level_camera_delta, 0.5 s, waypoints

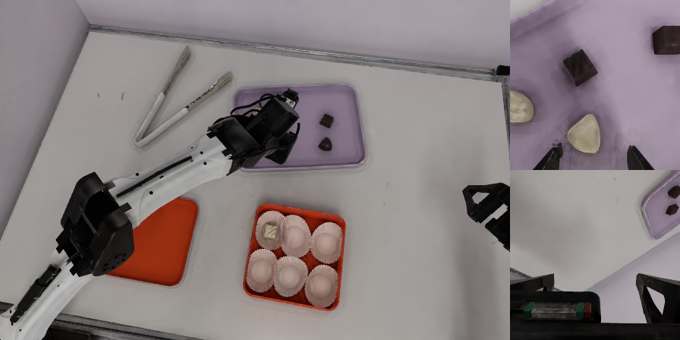R 390 583 158, -3 75 66, -78 -43 45, 90. L 44 725 366, 30 81 50, 86 0 -51, 48. Camera 758, -1 93 37, 100 1 0

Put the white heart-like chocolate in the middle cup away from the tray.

R500500500 L501518513499497501501
